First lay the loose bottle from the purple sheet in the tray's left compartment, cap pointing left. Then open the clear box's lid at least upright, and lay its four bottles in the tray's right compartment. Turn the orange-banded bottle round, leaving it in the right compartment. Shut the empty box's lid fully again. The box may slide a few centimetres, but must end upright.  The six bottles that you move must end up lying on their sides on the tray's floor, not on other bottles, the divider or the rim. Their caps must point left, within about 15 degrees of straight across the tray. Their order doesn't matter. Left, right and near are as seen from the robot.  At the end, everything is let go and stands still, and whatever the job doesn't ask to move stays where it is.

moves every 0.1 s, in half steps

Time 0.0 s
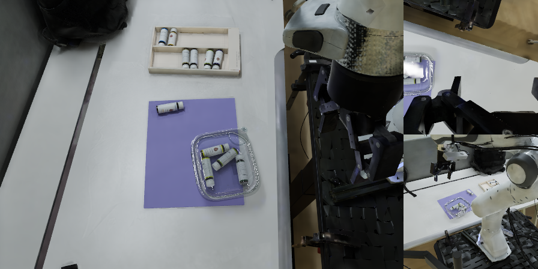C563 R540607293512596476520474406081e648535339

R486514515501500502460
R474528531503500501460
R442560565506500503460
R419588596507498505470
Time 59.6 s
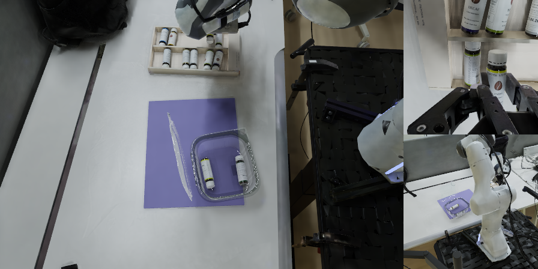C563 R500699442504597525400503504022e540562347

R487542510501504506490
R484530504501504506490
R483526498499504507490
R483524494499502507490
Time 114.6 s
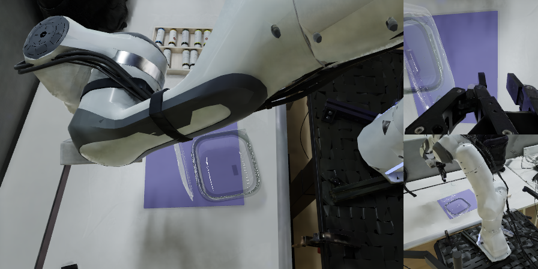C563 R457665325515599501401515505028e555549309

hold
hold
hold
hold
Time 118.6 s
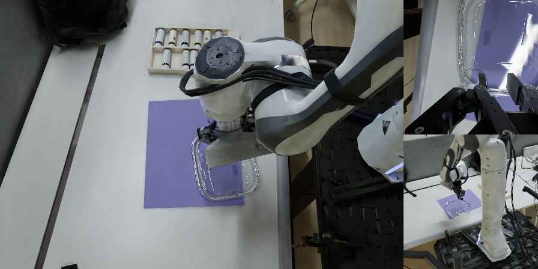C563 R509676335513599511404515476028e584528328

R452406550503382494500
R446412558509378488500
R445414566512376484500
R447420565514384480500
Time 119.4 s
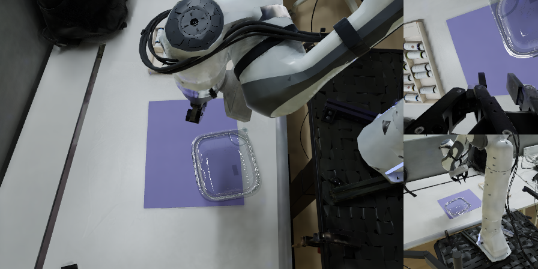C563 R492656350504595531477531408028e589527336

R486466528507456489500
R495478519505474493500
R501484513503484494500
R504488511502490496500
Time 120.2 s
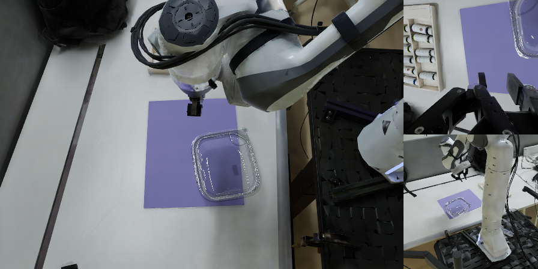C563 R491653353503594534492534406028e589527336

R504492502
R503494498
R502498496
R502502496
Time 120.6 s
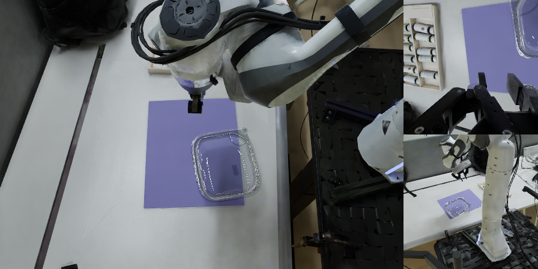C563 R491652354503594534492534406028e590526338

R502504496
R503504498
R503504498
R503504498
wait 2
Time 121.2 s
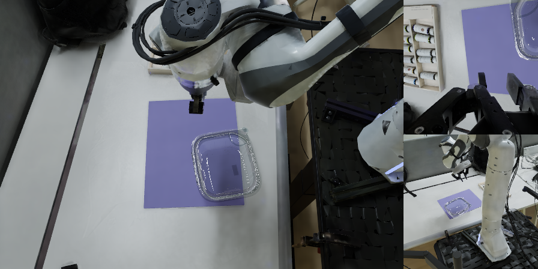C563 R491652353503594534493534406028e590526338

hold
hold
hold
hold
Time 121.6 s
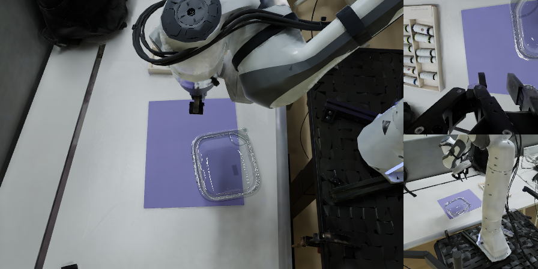C563 R491652353503594534493534406028e590526338

hold
hold
hold
hold
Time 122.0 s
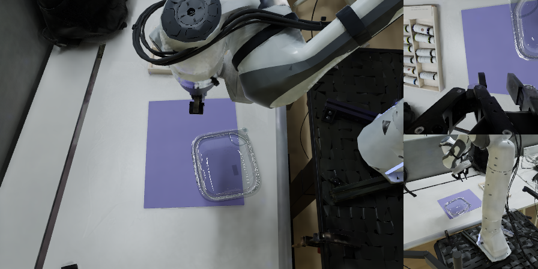C563 R491652353503594534493534406028e590526338

hold
hold
hold
hold
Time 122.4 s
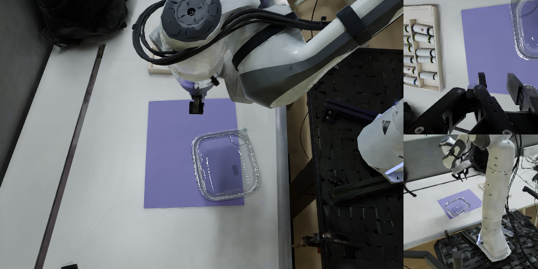C563 R491652353503594534493534406028e590526338

done
